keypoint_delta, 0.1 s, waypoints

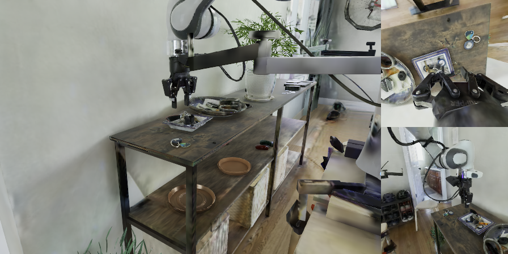R -35 218 894, 1 100 -1, -75 0 -66, 54. Camera 322, 0 32 95, 100 0 0

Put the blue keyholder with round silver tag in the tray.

R496507446505499484492500520
